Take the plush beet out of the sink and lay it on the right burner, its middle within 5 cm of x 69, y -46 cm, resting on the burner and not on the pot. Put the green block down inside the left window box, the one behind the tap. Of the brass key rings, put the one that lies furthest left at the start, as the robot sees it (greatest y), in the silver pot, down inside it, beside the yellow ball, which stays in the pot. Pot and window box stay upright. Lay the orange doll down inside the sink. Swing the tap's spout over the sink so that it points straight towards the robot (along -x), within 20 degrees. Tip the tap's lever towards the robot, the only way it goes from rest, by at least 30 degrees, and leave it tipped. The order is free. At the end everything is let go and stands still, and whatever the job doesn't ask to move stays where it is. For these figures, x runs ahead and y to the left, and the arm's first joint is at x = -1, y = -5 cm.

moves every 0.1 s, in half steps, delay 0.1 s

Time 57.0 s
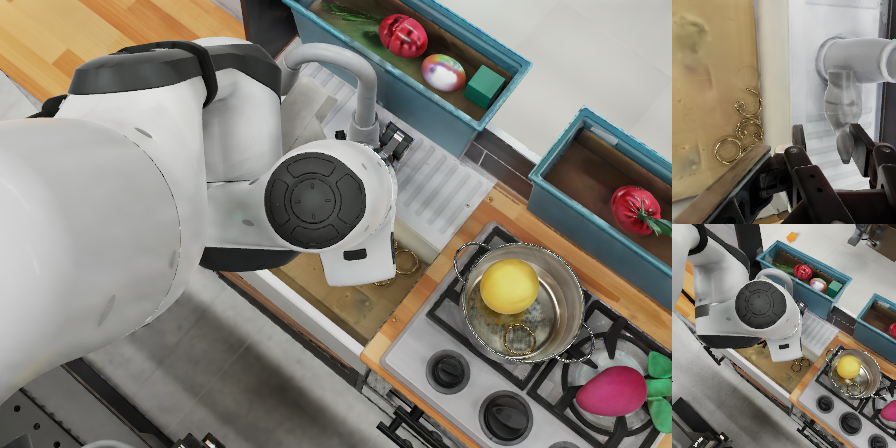C573 R512705327516591539559459570038e449565252

R481492480
R481492482
R481492482
R484492483
R487494489
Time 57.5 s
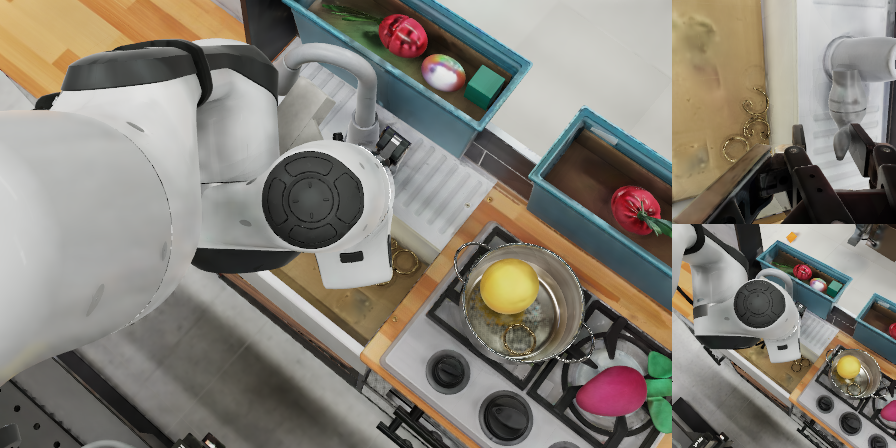C573 R511705325515591538560461570038e448564252

R492496494
R497498497
hold
R502502501
R505502503
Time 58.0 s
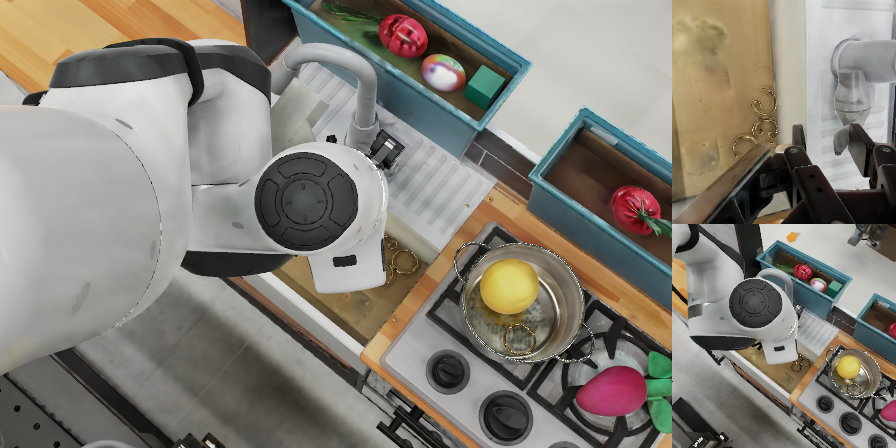C573 R509704324514592537561462570038e448562252

R503502503
R503502505
R503502505
R503502505
R503502505
R503502505
R503502505
R503502505
R503502505
R501502504
R501504504
R500504502
R502504501
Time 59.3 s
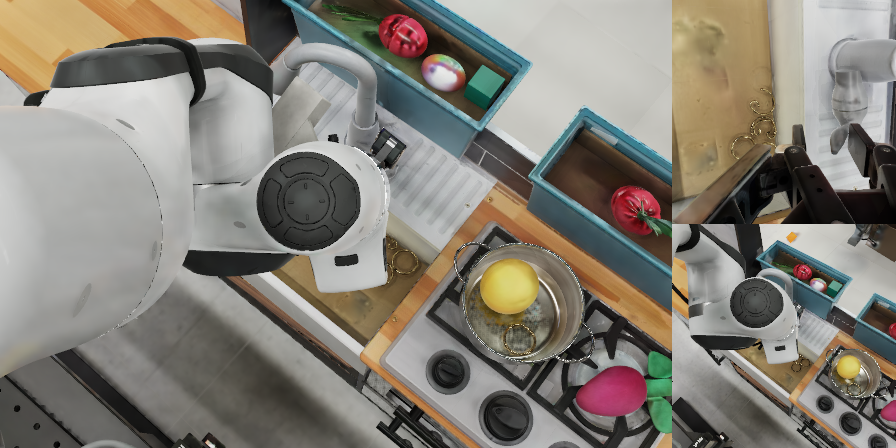C573 R509704324514592537561462570038e448562252

R502504500
hold
hold
hold
hold
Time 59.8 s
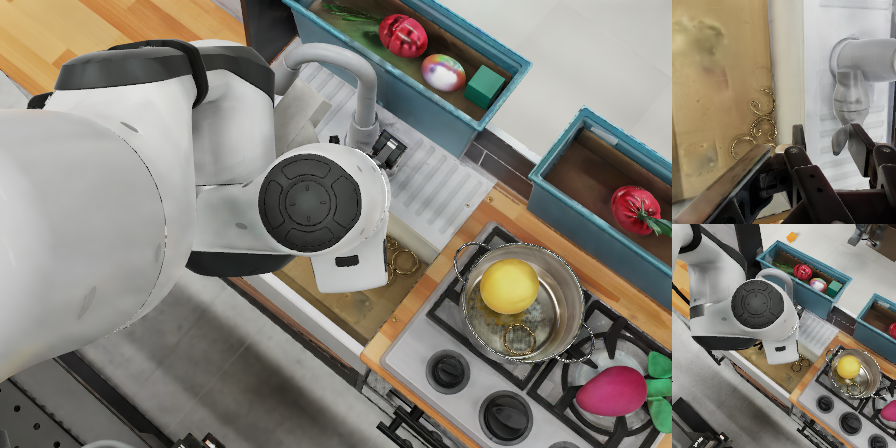C573 R509704324514592537561462569038e448562251

hold
R499488494
R497478486
R488458476
R480438468498498499500
R444440475495496495540
R410448487494494493540
R363462503491490490539
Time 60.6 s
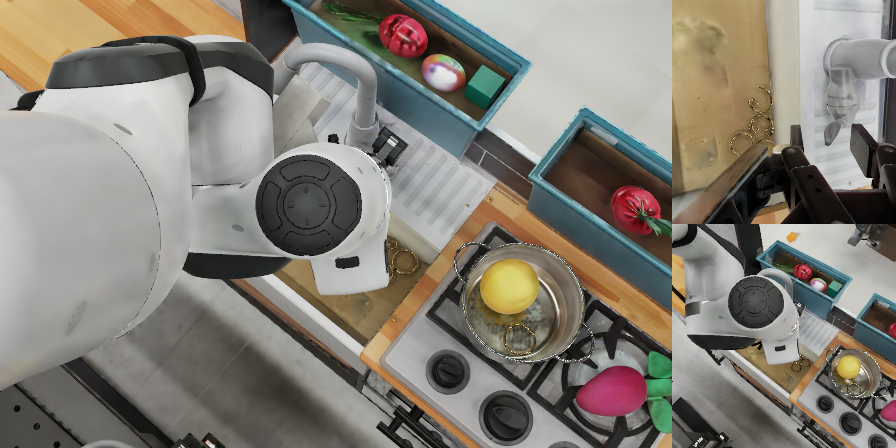C573 R508700324514591538560461570046e447558250

R332472513489488488529
R316474521483486488520
R313470527477486489510
R343474539472488495500
R392468537474494496500
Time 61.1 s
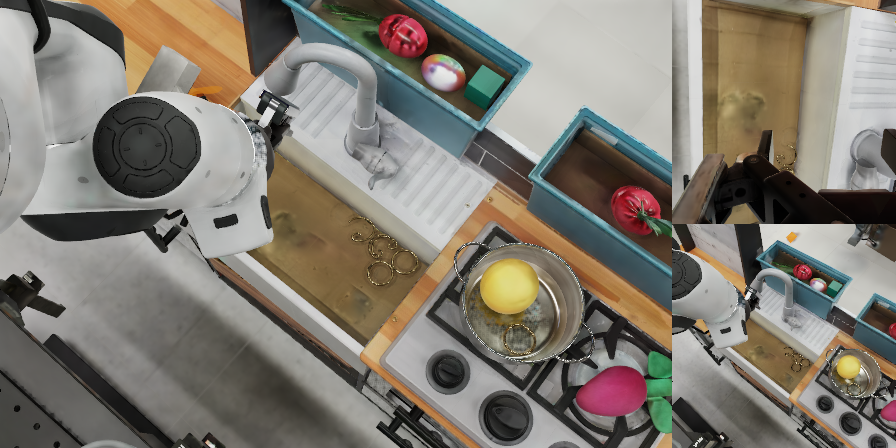C573 R478699331514593534551464578081e435552259

R407470556471494501500
R445472542480498501500
R451484561475496506500
R450498580469494510500
R462508590466494512500
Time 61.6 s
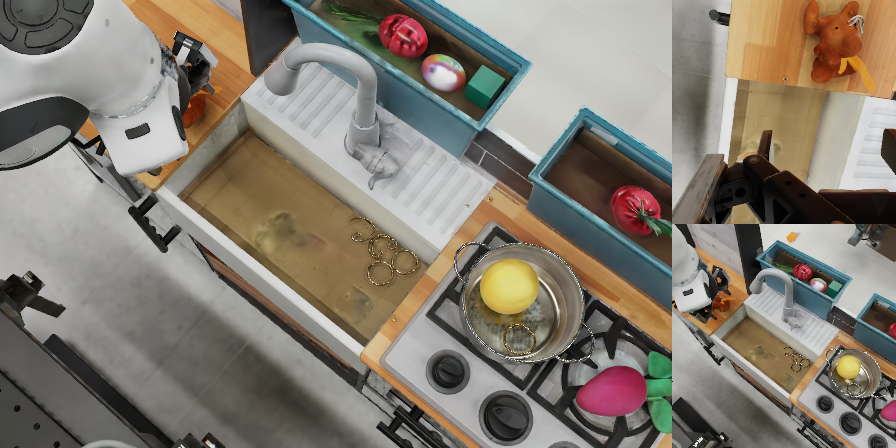C573 R458697343508598519545479587081e406549275

R472516595467496510500
R486520578474498504500
R498520558480498501500
R507516537485500499500
R511510526489502499500
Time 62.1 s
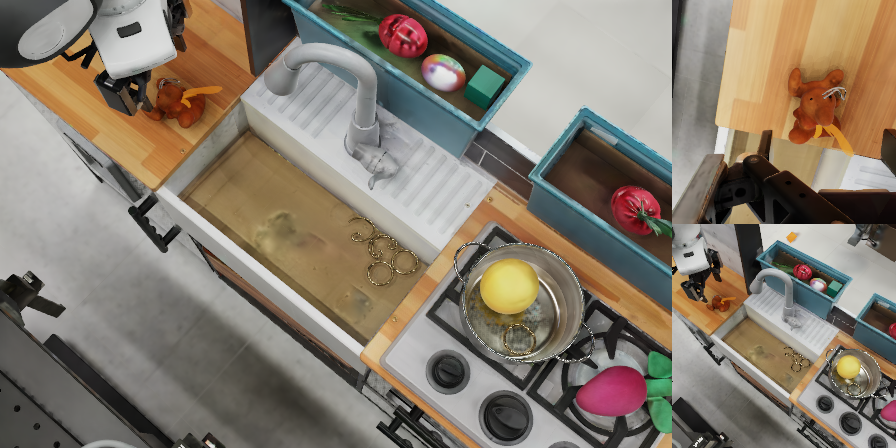C573 R450699356499600504542497591081e398558280

R509500510493502498500
R508492500495502495500
R507490494497504495500
R507488494497504497500
R507488494497504497500
R507488494497504497500
R507488494497504497500
R507488494497504497500
R505488495497504497500
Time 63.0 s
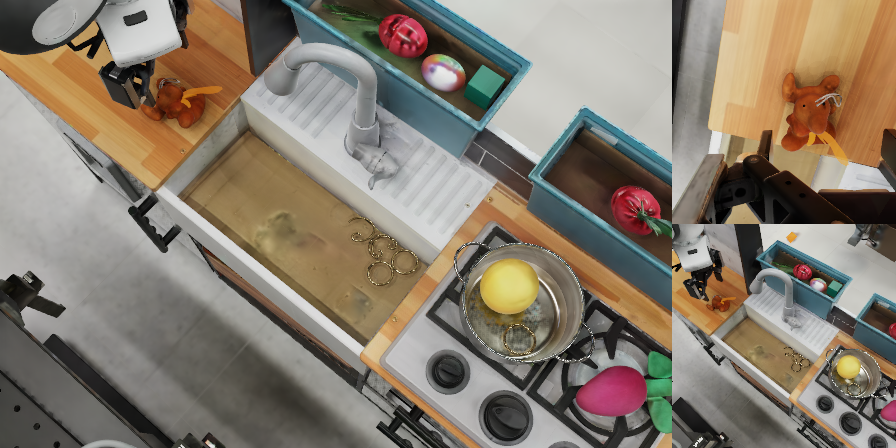C573 R450700358498600501541500591081e398562281

R501490496
R498492499
R496494499
R496494499
R498496499
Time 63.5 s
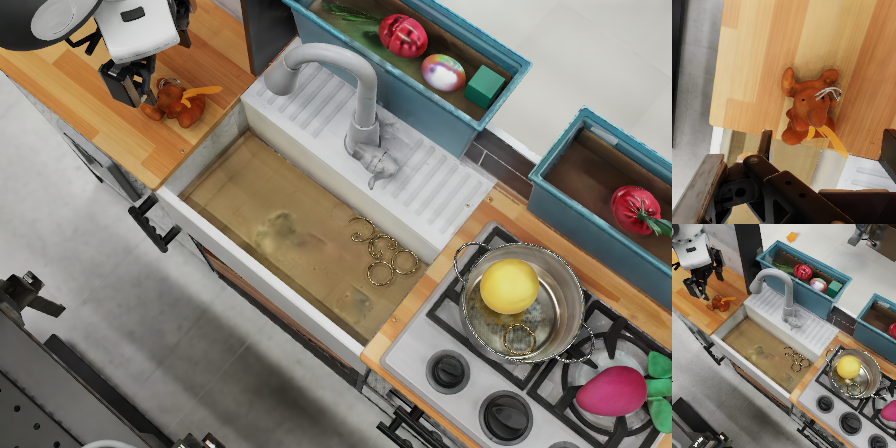C573 R451699358500600500543500590081e397562281

R499496496
R501498496
R499500496
hold
hold
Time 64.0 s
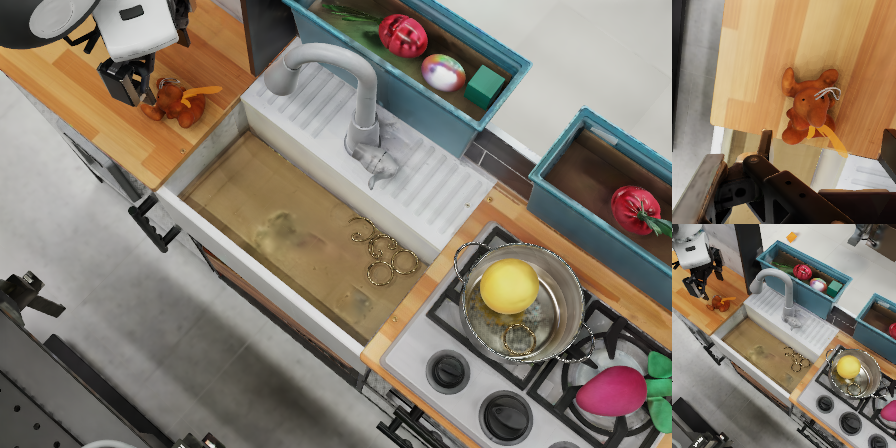C573 R451699358500600500543500590081e397562281

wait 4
R501508506
R503516512
R501530514
R502546516
R502562516
R504574516
R509580518
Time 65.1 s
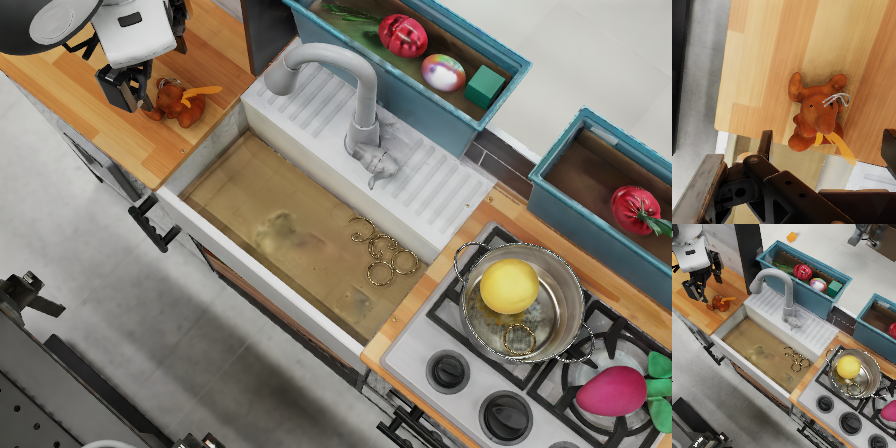C573 R449702357499600499542502591081e397563282

R512582522
R514578525
R515574527505500497500
R513564528505500497500
R513554528505502497500
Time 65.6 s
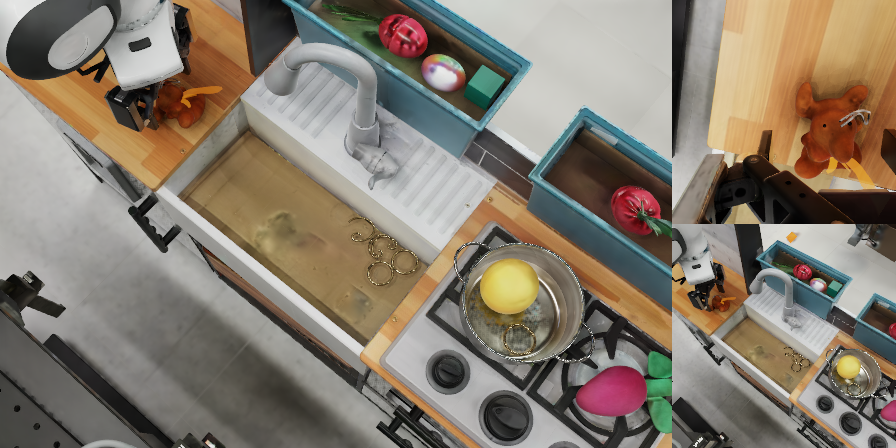C573 R449712356499600497542503591081e399571283

R512540524506502499460
R512528522506502499460
R508518515508502498460
R506512507508502498460
R503512505506502499460
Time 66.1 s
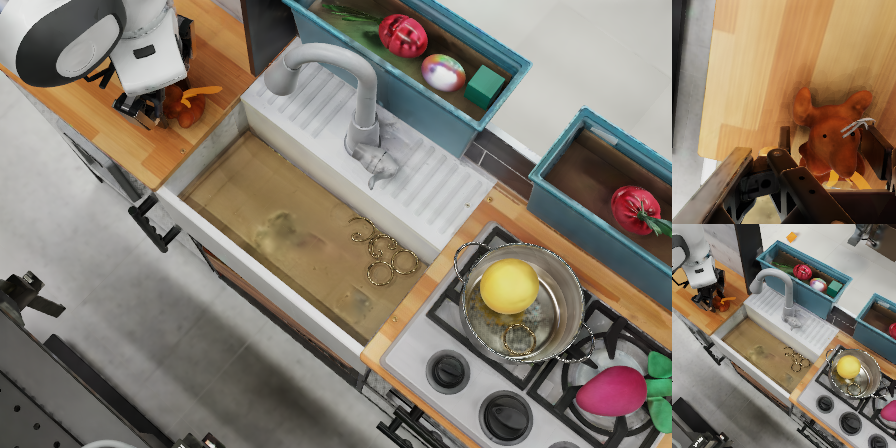C573 R449716356499600497542503591052e399574283

R503512503504502499460
R503512505504502499464
R503510505504502499474
R503510505504502499477
R503510505504502499477
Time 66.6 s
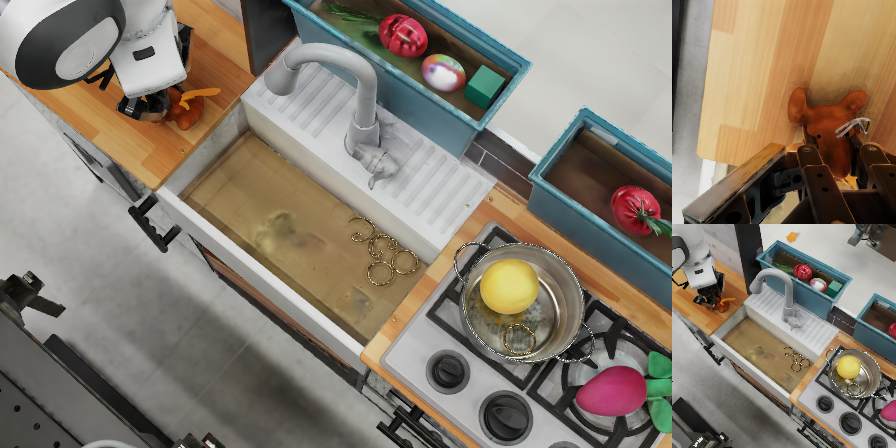C573 R449716356500600498542502591024e399574283

R503510505504502499477
R503510505
R503508503
R503508503
R502506501
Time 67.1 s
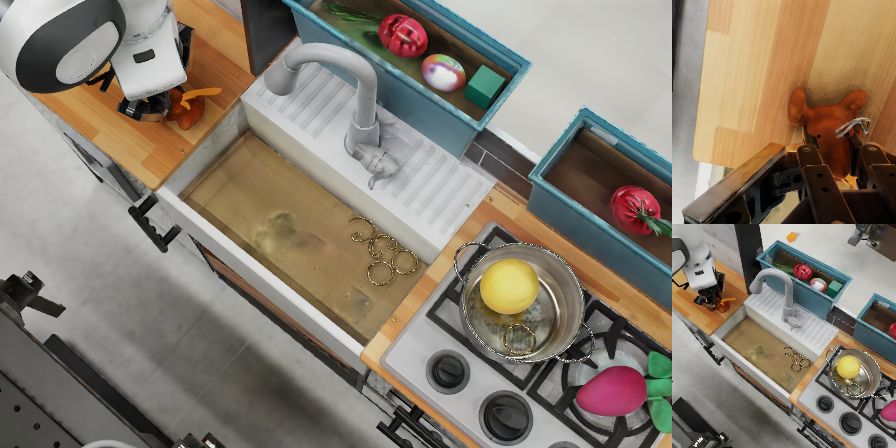C573 R449717357500600499542501591024e399575283

R500506502
R500504502
R500504502
R500504502
R500504502
R500504502
R500504502
R500504502
R501488504
R501472504
R513454493502494501490
R522438480502488501490
R550446444503470503490
R573458410505452503490
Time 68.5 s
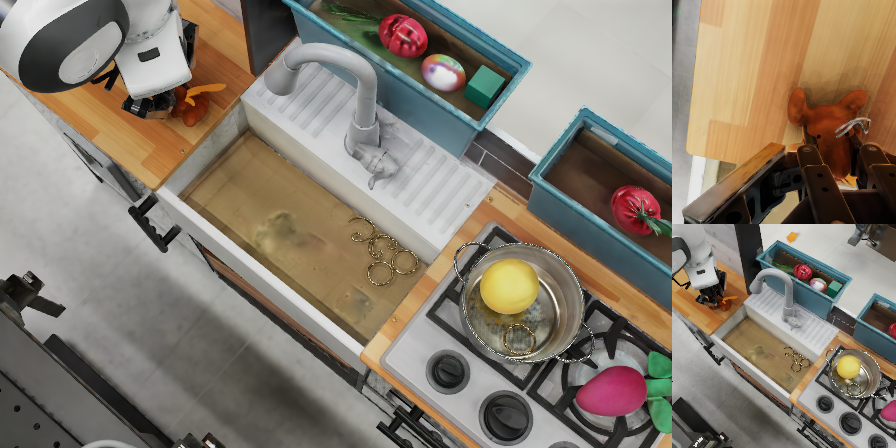C573 R452715357501600501540499592024e401573283

R585466384505440505490
R585466370505436505490
R570492384500434502490
R556516400498434500490
R531560441494440499490
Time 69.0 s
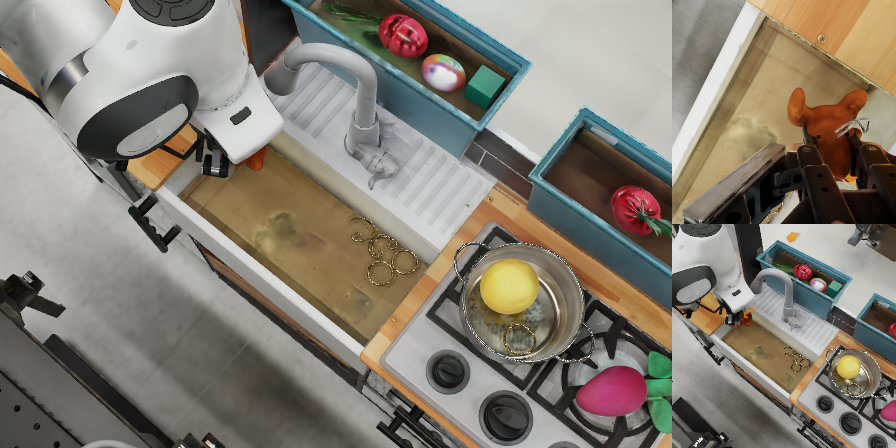C573 R471715339500600504509496600024e415568278

R516598471491446498490
R503614497493460498490
R498622515495474497490
R500600518497482497490
R505574519499488496490
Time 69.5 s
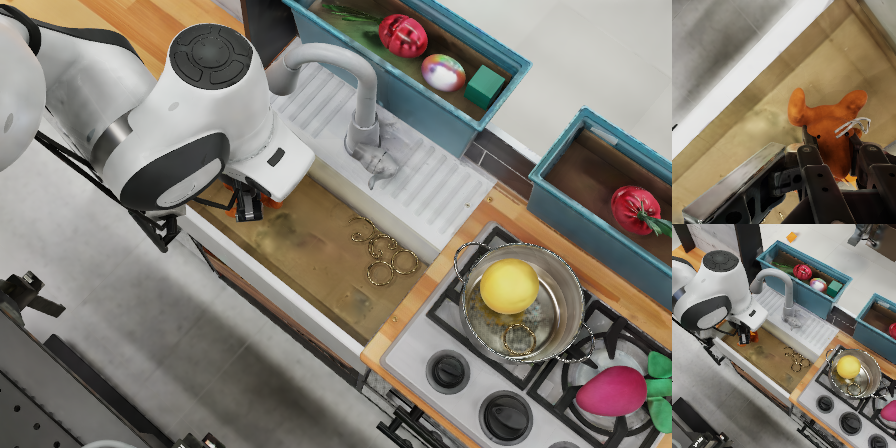C573 R473733332498600500486500599024e421579276

R511544518501490496490
R513522518501492498490
R509502512500494498490
R505500503500494498490
R500500500498494499490
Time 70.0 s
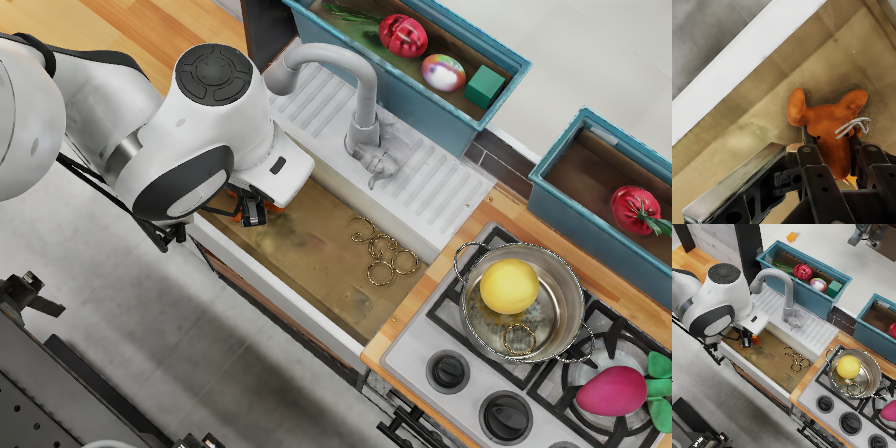C573 R474740333499600501484499599024e422589276

R500500500498494499490
R500498500498494499490
R500500500498494499490
R500498500498494499533
R500498500498496500533
R500498500498498500533
R502498500500498500523
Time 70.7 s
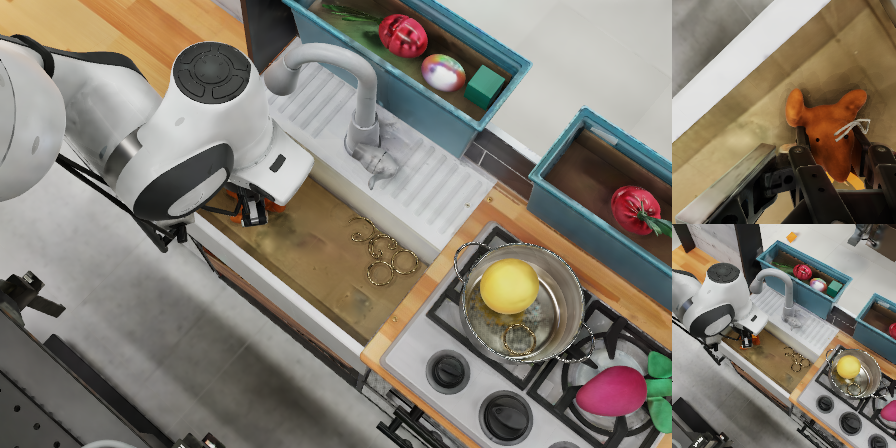C573 R473741333500600500482500598038e422589276

R502476500500500500514
R500454502
R501412498
R502372491
R485332498507506496500
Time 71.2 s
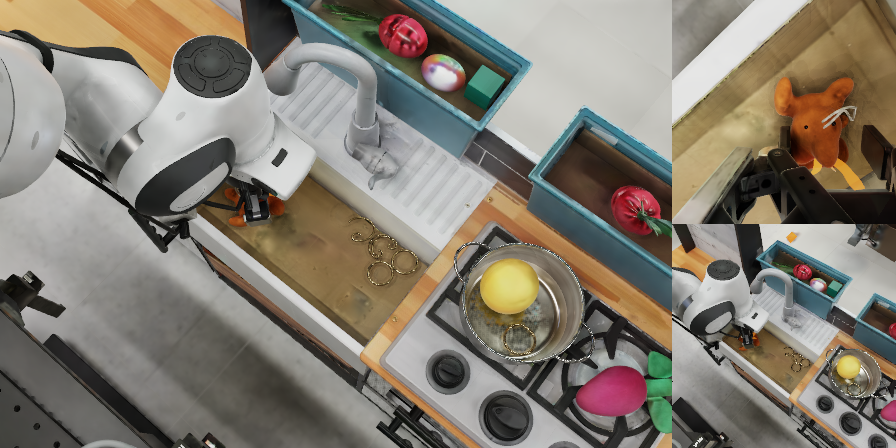C573 R475737335501600501481499598056e421586276

R468306504512508491500
R454292515516512488500
R442290523516514490500
R450290525515518492500
R470292522513522493500
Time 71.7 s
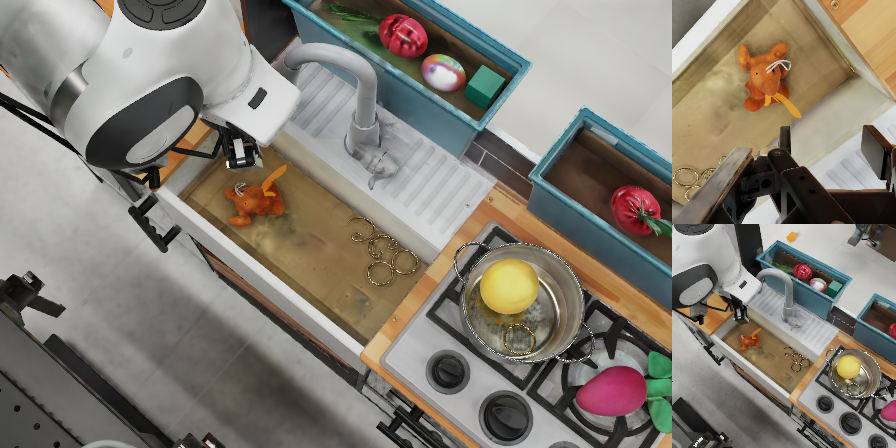C573 R474707345508599511485490598056e417562275

R509306510511526493500
R535324502512528497500
R551360491506526501500
R559392488505524503500
R557446482503518503500
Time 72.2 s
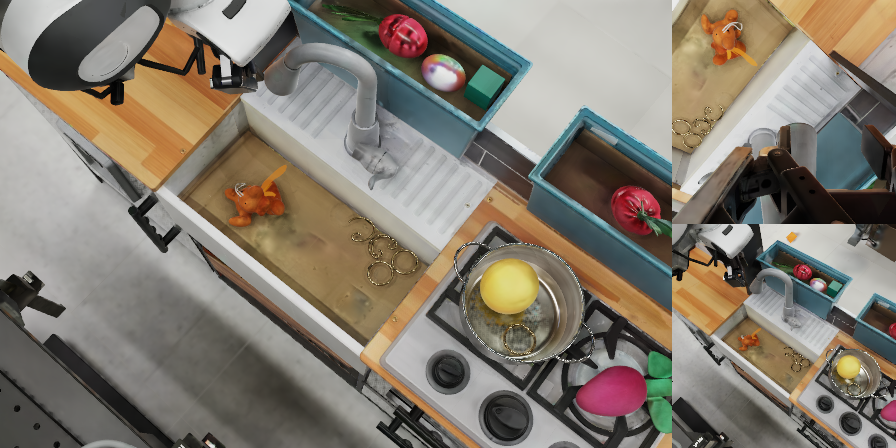C573 R481675352516597519497481598056e411544270

R553490483501514504500
R541520484499510506500
R532534486499506506500
R519532493501504506500
R508524500501502506500
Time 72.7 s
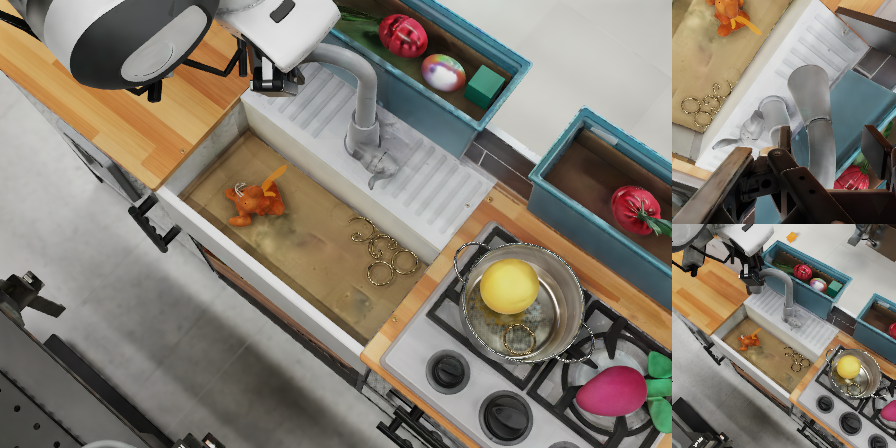C573 R491674349517597518503481598056e414544269

R497510497501492504488
R489500490500484502488
R485494473497464497482
R486492458494448493491
R489490437491432490492
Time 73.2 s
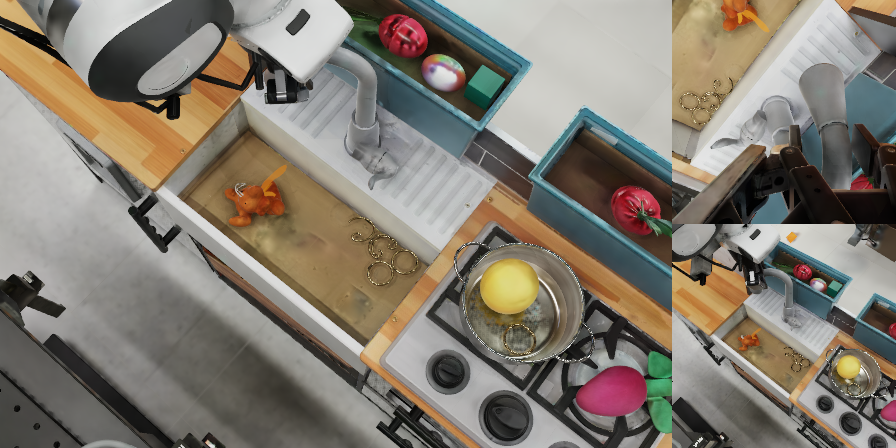C573 R492677348516597518494483598039e417546269

R491486422489420488500
R499482412486412487500
R506478408486410487500
R510476417486414487500
R513476427488420486500
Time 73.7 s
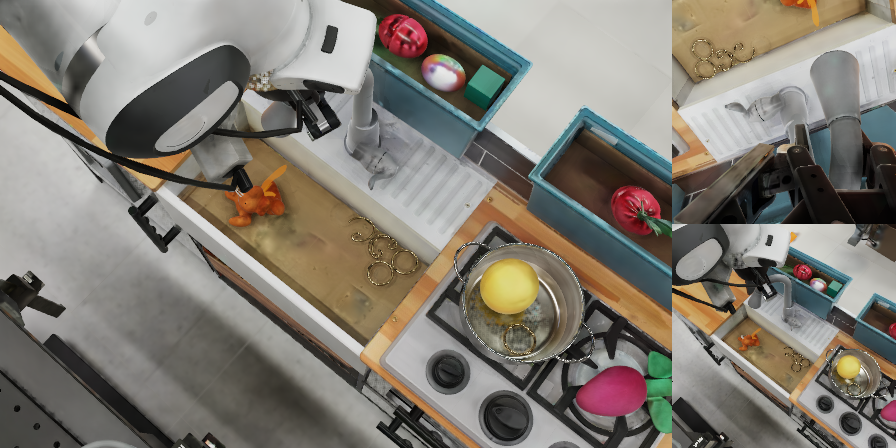C573 R495678337516597518446493584035e423542263

R508478442491436490500
R504480456494450491500
R489482474497474497513
R478482487500494500513
R462468480500500502529
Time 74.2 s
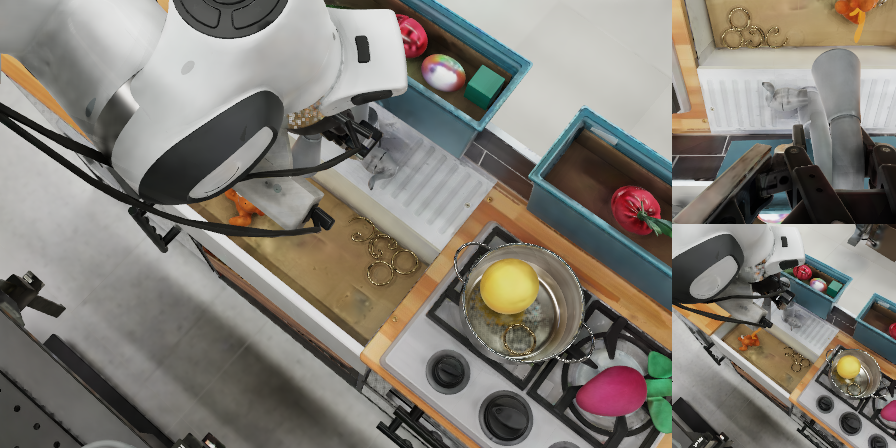C573 R500678330515597518422500563043e429539257

R453452468500502500519
R439426445500502500532
R428406427500502500523
R422396416500502500513
R418394411
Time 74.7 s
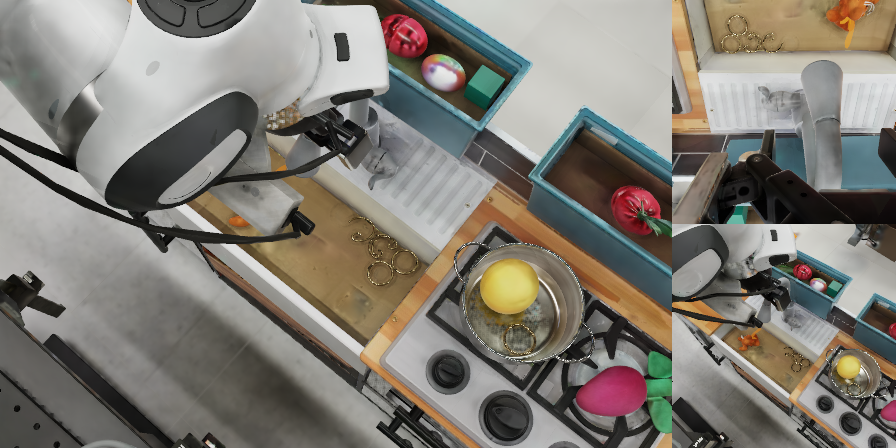C573 R495671327515597519422500563079e426533253

R428410419
R438430431
R454454446
R465474459
R474486469
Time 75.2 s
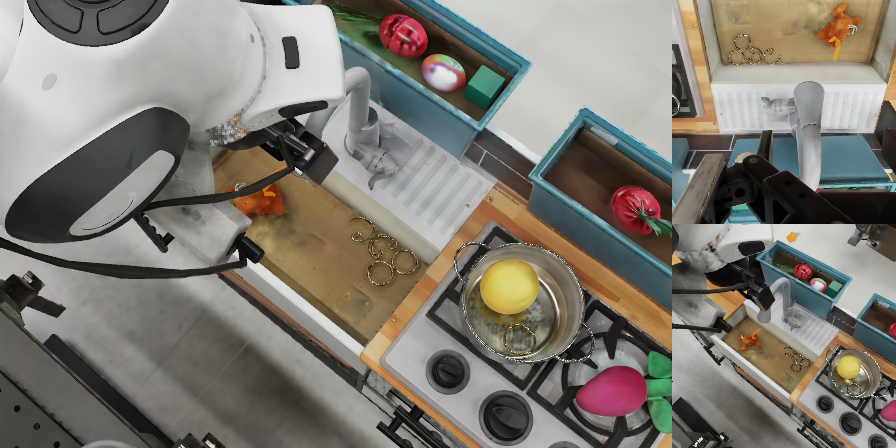C573 R487658319515597520422499563081e419521244

R479492474
R482492478
R486490483
R489488490
R495490495
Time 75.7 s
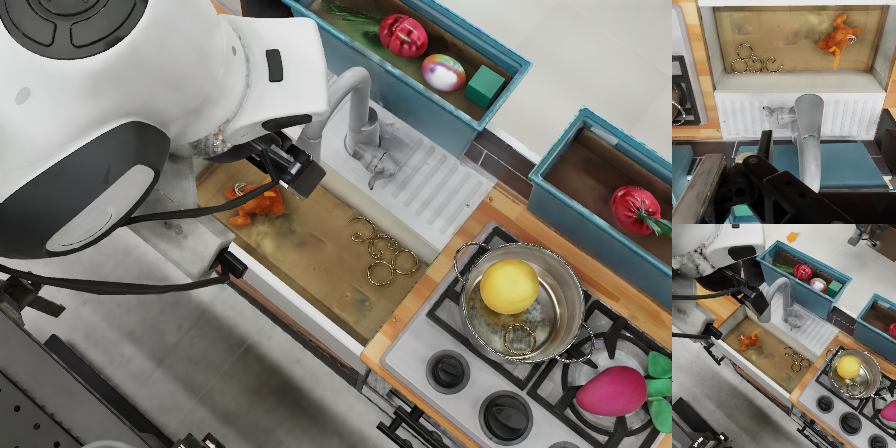C573 R485658316515597518422500563081e417519243

R498494499
hold
R502504501
R503506503
R503506503
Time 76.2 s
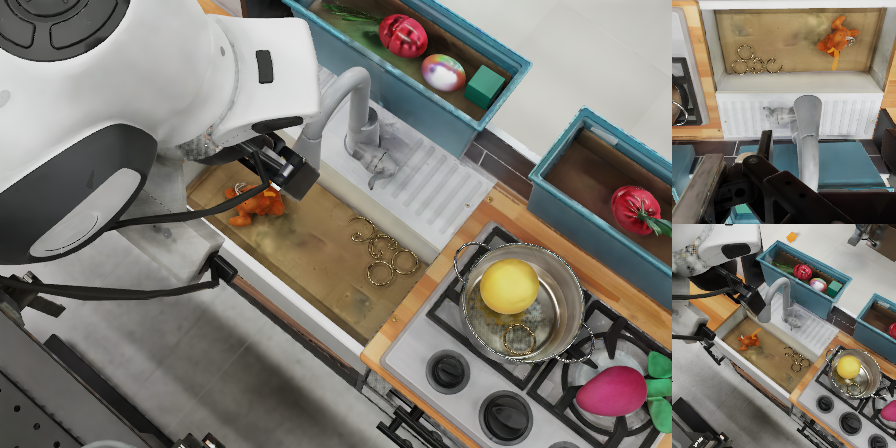C573 R484656315515597519423500563081e415518242

R503504503
R503504503
R503504503
R503504503
R503504503
R503504503
R503504503
R503502503
R503500505
R503500505
R503500503
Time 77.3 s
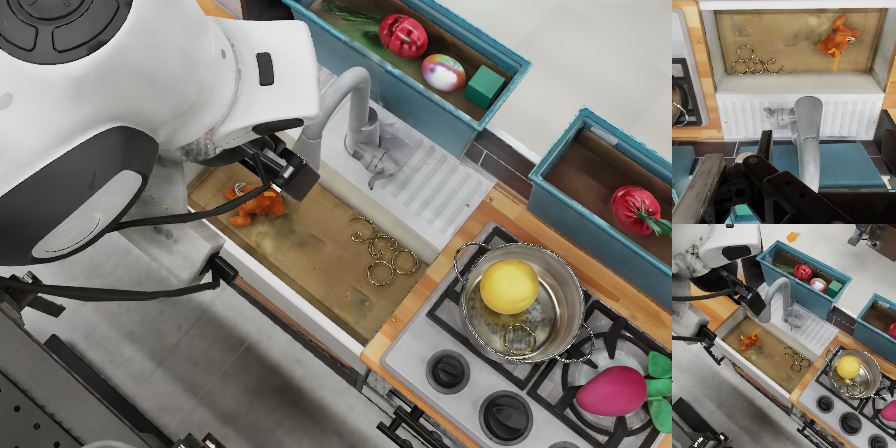C573 R484657315515597519423500563081e416518242

hold
hold
hold
hold
hold
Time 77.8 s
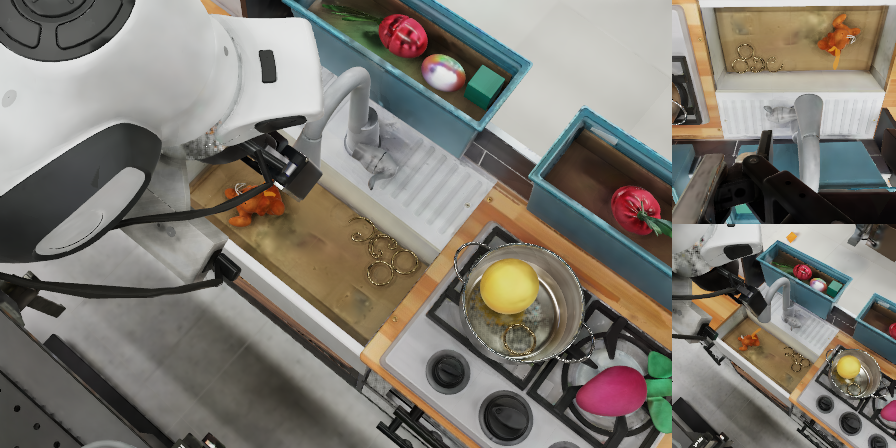C573 R485657315516597519423500563081e416518242

hold
hold
hold
hold
hold
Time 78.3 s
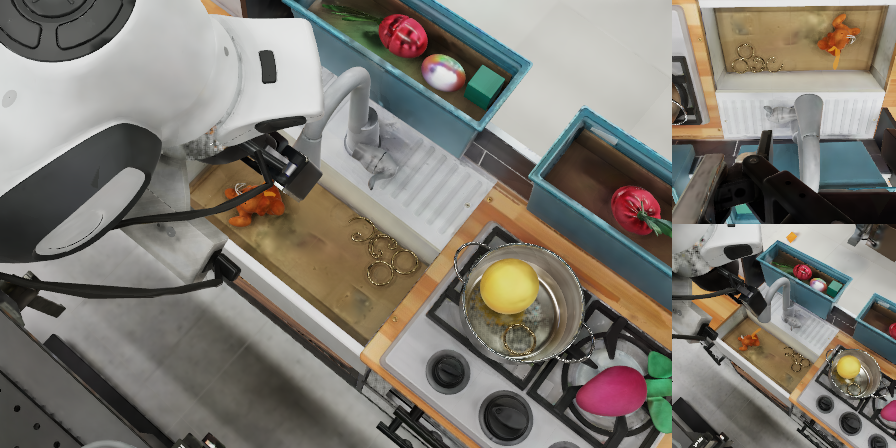C573 R485657315516597519423500563081e416518242

hold
hold
hold
hold
hold
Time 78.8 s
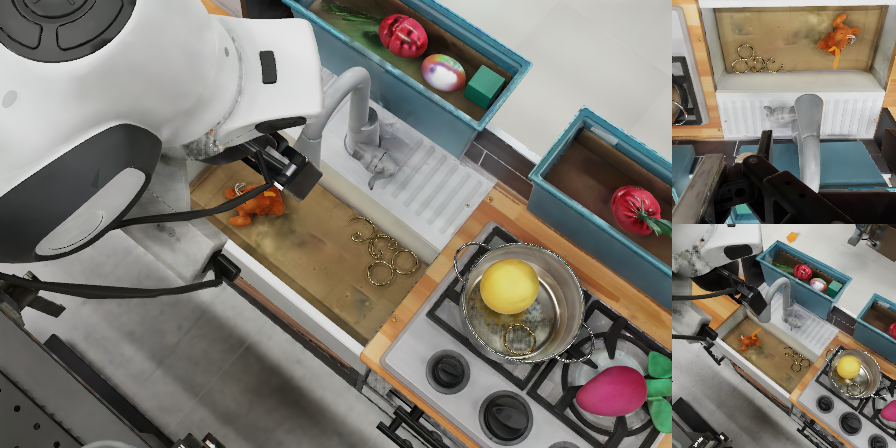C573 R485657315516597519423500564081e416518242

done
